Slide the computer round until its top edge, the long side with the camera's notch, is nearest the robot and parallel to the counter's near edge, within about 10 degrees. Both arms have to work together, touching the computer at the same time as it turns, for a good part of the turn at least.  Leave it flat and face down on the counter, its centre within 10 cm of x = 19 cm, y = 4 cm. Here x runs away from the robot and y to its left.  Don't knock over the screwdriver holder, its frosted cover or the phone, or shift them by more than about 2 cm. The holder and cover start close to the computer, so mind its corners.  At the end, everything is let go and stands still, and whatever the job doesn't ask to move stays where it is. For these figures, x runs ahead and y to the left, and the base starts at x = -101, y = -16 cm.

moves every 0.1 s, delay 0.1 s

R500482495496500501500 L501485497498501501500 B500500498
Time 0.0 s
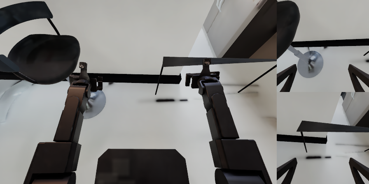C560 R577627350512552585599484496099e581604232 L436631346490556583599514503099e432604229

R501467489491501501500 L503469495496503501500
R502446491495500501500 L504452497499504502500
R504442493496500501500 L502449497500504502500
R505442494496501500500 L502451497499504502500
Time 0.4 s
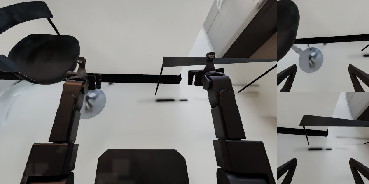C560 R576617345511565576599486498099e582603233 L437622343491563578599514500099e430604230

R502443495496501501500 L503450498499504502500
R501444494495501501500 L503447500500504502500
R502445494495501501500 L503448499500504503500
R501444495495500501500 L503450497500504503500
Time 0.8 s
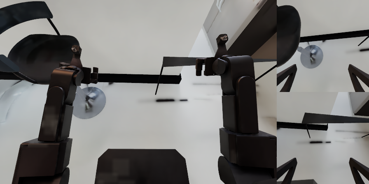C560 R576599341510574566599487499099e587599242 L438608340494568573599515494099e426602233

R501445495495501501500 L503450496500504502500
R500446497495501501500 L504450496500504502500
R511452487489498489500e640322565 L503450496499504503500
R508454482485500493500e586329558 L504451496499504503500
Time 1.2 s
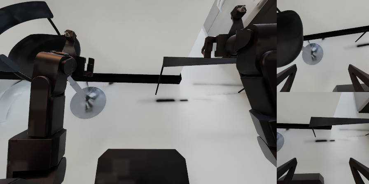C560 R573578342505578562600495500099e612577258 L440593337496573568598516489099e421598240

R507453479483502495500e549345545 L504451496500504503500e433453533
R513447482485504495500e526364529 L505453494500504502500e389407541
R511442490490502495500e510389516 L496455490498507512500
R500446497494500497500 L502456489497507510500
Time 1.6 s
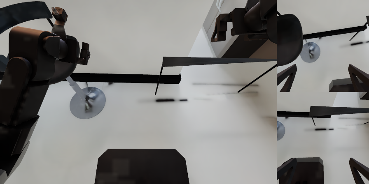C560 R573560336506589545600493500099e630526274 L441576335498576565598514487099e399578253

R494457497492500499500 L514460489497507504500e463404538
R493457501491500500500 L508461488497507506500
R492451507493501500500 L503459489497505506500
R491450510493502500500 L507461488497505504500e492427515
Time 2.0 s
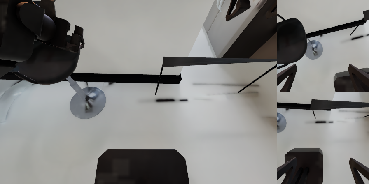C560 R571542333505595532600494501099e628499275 L444560332499580560596516479099e381541267

R491453510492502500500 L506460488497505504500
R491452513493502500500 L504461488497504504500
R491453514493502500500 L505462489497503503500
R490453517493503500500 L505462488497503503500
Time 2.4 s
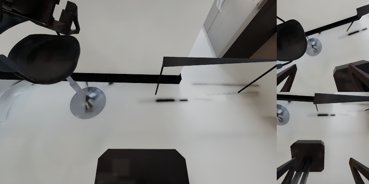C560 R567527334503598520600496503099e621479275 L448547328501584555595517473099e380518272

R489453519493503500500 L504462488497503503500
R488454523493504499500 L506463488497504503500
R488455525493504499500 L507464488497503503500
R488474531494504499500 L509464489497503503500e509455493
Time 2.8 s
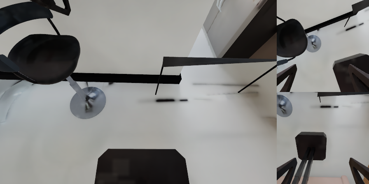C560 R560509338501600503600499504099e602456272 L451531323502588548593516467099e382497270

R496484524499505498500 L504477495499502503500
R502491512500504499500 L499490501
R502485503e497489499 L497503500e501485497
R494491512e491492511 L502489495497500501500e504473495
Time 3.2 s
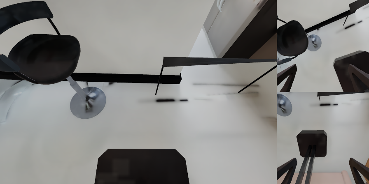C560 R558503345503600500600497501099e587448274 L453523321501588548592518465099e384486268

R493492512499501501500e492491512 L500483491496501502500e503470494
R493493509e493489511 L503476499503502501500e502473495
R494491503498499500500e496487507 L499491497e501478498
R495488501e497486505 L499495497e501479499
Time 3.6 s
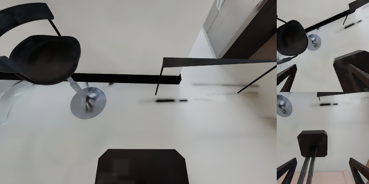C560 R558505347502600499600498499099e586449276 L453523320501589546592518464099e385482267

R495490502498500501500e497487506 L500492496e501479498
R495492502e497488507 L500491496e501477497
R496489502e497486505 L500493497e502476497
R496486501e497485503 L499493499e502476498
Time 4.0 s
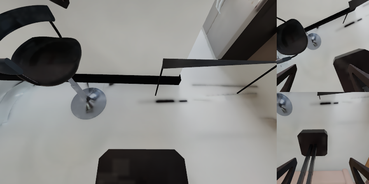C560 R557507349502600497600498500099e586450278 L453527321501589545591518463099e385481268

R496484501e497484502 L500494499e503478499
R496484501e497484502 L500494500e503478500
R496482501e497485500 L500494500e503480498
R488493514e487493514 L504481494498501500500e505473495
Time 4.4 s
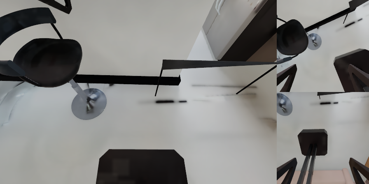C560 R559509349502600497600498498099e586452278 L454531322501589545590518462099e387480270

R488496514499499501500 L504480494
R490500509497500501500 L503483505504500500500
R495497503e497491508 L499499503
R496490501498499500500e497487505 Le500488505
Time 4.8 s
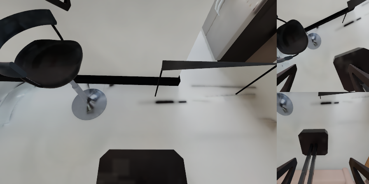C561 R553514351502600495600498499099e581455281 L453530318501590544591518462099e385478266

R496488501e497486504 L500496501
R496491501498500500500e497487505 L500497500e500487503
R496490501e497487505 L499496501e501485502
R496488501e497486504 L499498500e501485503
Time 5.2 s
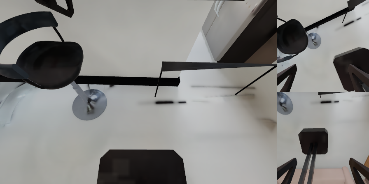C561 R556515352502600494600498499099e584456283 L455533320501590544590518461099e387479270

R496485501e497485502 L499498500e501485503
R496484501e498484502 L500497500e501485503
R497481501e499485499 L499497500e501486502
R491492514500500501500e490494511 L504484494497501500500e504478498
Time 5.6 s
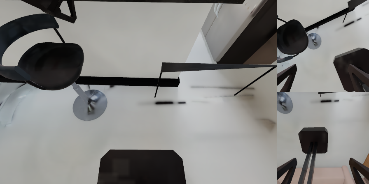C560 R556515352502600493600498499099e584455284 L456535320501589545591519462099e389478269

R491494514e490495512 L504482493496501500500e503479498
R494496508499500501500 L503481503
R499493501 L500492506
R501490501499501501500e501489503 L498497503
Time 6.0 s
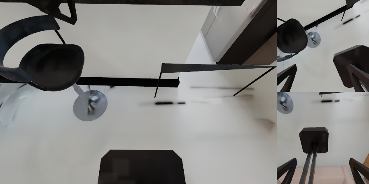C560 R551519354502600492600498501099e579459286 L455535315500591542590518461099e388478266

R501492501e501488505 L498498504e499494508
R501492501498500501500e501488505 L498498501e498494508
R501488500e501485504 L500494499e499488505
R501483501e501482502 L500489501e500484503
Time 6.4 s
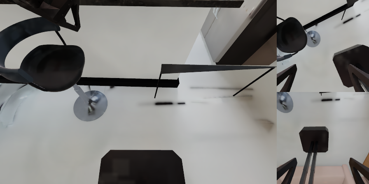C560 R548520358501600490600498499099e576459290 L452538321500592540590517459099e385479274

R501481500e501482501 L499491501e500484503
R501480500e501481501 L499492500e500484503
R501480500e501481500 L498492500e500485504
R501479500e501482499 L498493500e500487503
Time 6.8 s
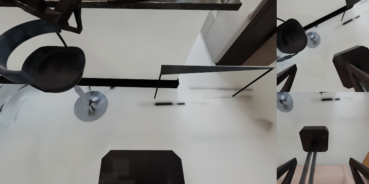C561 R554526354502599490600498500099e581464288 L458545317501591541590517460099e390485271

R494495512499501501500e491494512 L503481496499501501500e502480500
R494498513498501501500e490496514 L503481496e502481501
R496499508e493494512 L503485500e501485503
R498490502e498487504 L502489500e500488504
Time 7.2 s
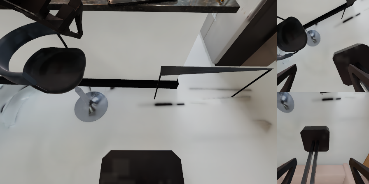C560 R546525358500599489600499498099e573463291 L450543316500592539590518460099e383481272

R499485502500500500500e498485501 L502491501e500490505
R499484501e498484501 L501492501e500489504
R499482501e499483500 L501492501e500488504
R499483501e498483500 L501492501e501488504
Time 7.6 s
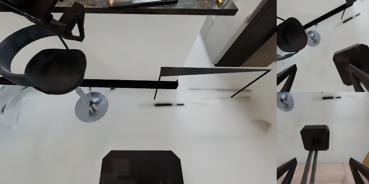C561 R548528356500599487600500500099e575464290 L453545314500592540590518460099e386483270

R499483501e498483500 L501493500e501488504
R499480501e499483498 L501494500e501489503
R493496512e489496511 L504485495498501500500e503484502
R492499512499500500500e488498512 L504484494e502484502
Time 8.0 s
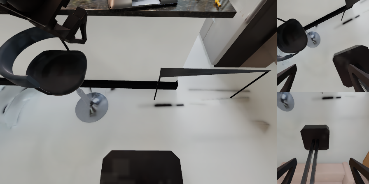C560 R548526362500599487600500499099e574463296 L453546319500592539590517459099e386483278

R495502507 L503484504503500500500
R500496502e499492505 L501493501e501492506
R501488502500500500500e499487502 L501494499
R501488503499501500500e499487503 L501496501
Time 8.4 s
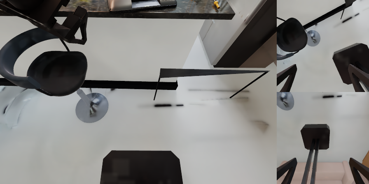C560 R546532364500599484600500499099e572467299 L454545319500592539589518458099e386482278

R500488501e499486503 L501497498
R500485501e499483502 L501492499e499491506
R499479501e499480500 L501488501
R499478501e499479499 L501491499e499488503
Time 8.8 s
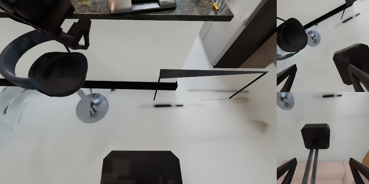C561 R551533361500599484600500497099e575467296 L458548318500592539589518457099e390484280

R499475501e499479497 L500488500e499486501
R496485507e494487504 L502483498500501500500e500483500
R496485506e494487504 L501485497e501483501
R497485504e496485502 L502486499e501484501
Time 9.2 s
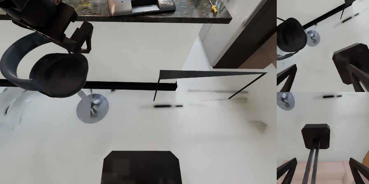C560 R548535359500599484600500498099e574469295 L457552313500592539589517458099e389488276

R500480502499499500500e499482499 L501489500e501486503
R497485516504499499500e493493506 L514491495500501502500e516485518
R493493530509499498500e490505512 L528493491500502503500e533485532
R492501534511499498500e492514514 L536497489501505504500
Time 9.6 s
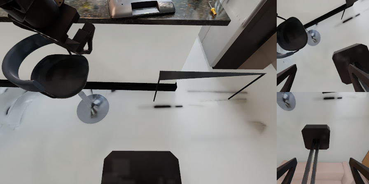C560 R545535363501599488600499501099e570471295 L457553310498592539590519461099e391487276

R491516529510498501500 L534501490502505503500
R497518531512499499500 L533505490501504504500
R496514527510499498500e501519513 L533507490500504503500
R497517526510498498500e504523513 L534507491500504503500
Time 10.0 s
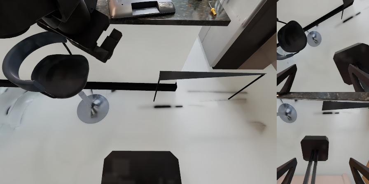C560 R543540375504600504600496503099e567479300 L471553307494591542587525458099e409484289

R493524525510498502500 L533508490500503503500
R500521523510499499500 L533497491501504504500
R499510512505499499500 L520498495500503502500e527496509
R498500504 L506505504
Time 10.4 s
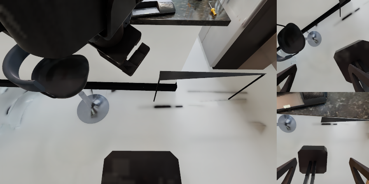C560 R542549384504599517600495505099e567487304 L483554302491591541583529452099e427483298

R500506513507499498500 L512492503501499500500
R500506513507499498500e501513503 L512491500
R499507503e502514502 L512490504503499499500
R497502500 L503497505503497499500e501495492
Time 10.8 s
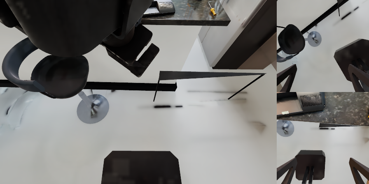C560 R542552387506597522600492506099e567490305 L486553301491591541582530451099e432481298

R501499503e498506498 L501505506503498498500
R500502503e498509498 L503513507503499498500e499516500
R499504500 L500523501
R500515511505500499500e497516501 L513524502502500500500e524503500
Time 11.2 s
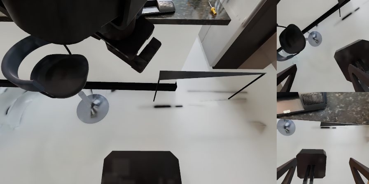C560 R542549387505598521600494506099e567490305 L486550301490590542582531452099e434476296

R501525519510499499500e497524504 L522514498502500502500e534492495
R500527508503499499500 L527496505506502500500
R500514502e497515500 L513500509505499497500e507504494
R501506503e499511499 L499522504e497523506
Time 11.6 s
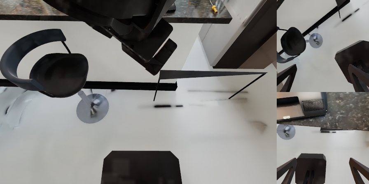C560 R544551392505596528600493506099e568491306 L494548301490589544580534450099e444470296

R501506504e499511499 L500516503e499517502
R499504504503500499500e499508499 L501516504e502516503
R498509507504499500500 L508504501500499501500
R498510506504499499500 L508504502e509505496
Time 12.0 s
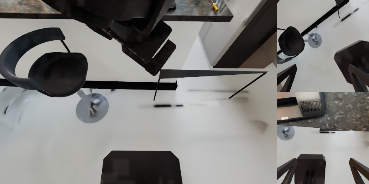C560 R547549396505595530600493505099e571491309 L497549304490590543580533450099e446470300

R500507501 L507509503
R499509503502499499500 L507500503e506502493
R500510506504499499500e498514500 L508503504503499499500e505506494
R500507501e498511499 L506511503e505512499
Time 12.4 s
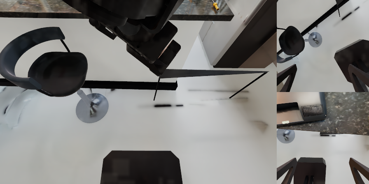C561 R548549398506594534600493504099e569490309 L497547305489590543579534449099e447468301

R501511504502500498500e498515500 L509505503503500499500e507507495
R501511506503500498500e498516500 L507512503e506514499
R500510503e498513500 L506514504e506515501
R499511504502500500500 L507508503
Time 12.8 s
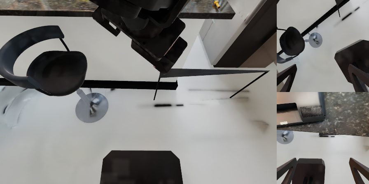C560 R543547401506594535599491506099e565490312 L495545306488589544579535450099e446466301

R499509504 L506509503
R499509503502500499500 L508504502501499500500
R499506504 L506506503e506507499
R498507502 L507506502
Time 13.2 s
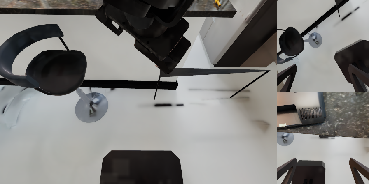C560 R547546403506593537600491505099e568489312 L500544306488589544579535449099e451465302

R498508505503498499500 L508501503502499500500
R499508505503499499500 L508506503
R501505502501499499500 L508503502
R501505503 L505504504
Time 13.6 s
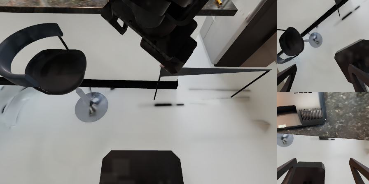C560 R546546404506592539599491506099e568489312 L502543305487589544578536449099e453463301

R501506504502500499500 L507504503
R502506504 L506503502502499500500
R501505503 L506503503
R499504502 L504504503e503505503
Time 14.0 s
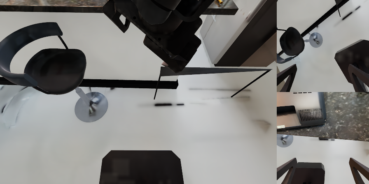C561 R543549400505592540599491507099e565493307 L501545300486589544579537451099e452465294

R498502501 L502503503
R498501501 L502501503
L502501503
L502501503
L502501502
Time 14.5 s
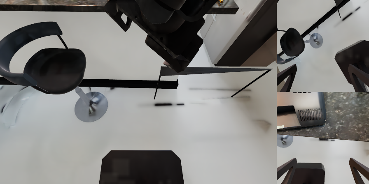C561 R543549400506591540599491507099e565493307 L501544300486588545578538451099e453465293

L501502501
L501502500
L500503500
L500502500
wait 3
B505500501
B510500502
B515499502
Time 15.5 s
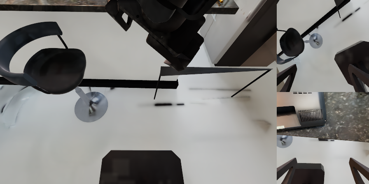C561 R542549400506591541599490507099e565493307 L502544300486588545579537451099e453465294

B518499502
B520499502
B520498502
B521498503
